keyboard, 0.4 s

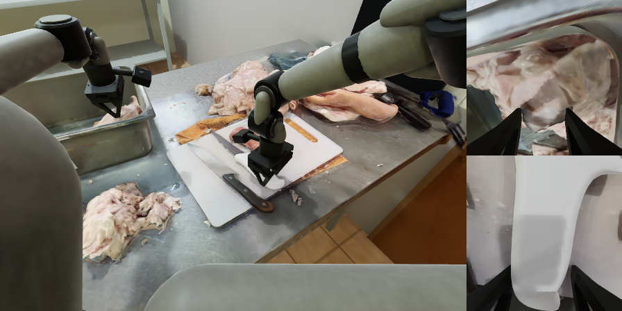R 101 475 375, 6 100 -7, 69 1 73, 51. L -303 364 510, -3 99 10, 18 11 -98, 39. Base. Camera 502, 1 73 69, 100 -2 0

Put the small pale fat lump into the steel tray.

R> a2 w1 x35 L> r7 w2 x4
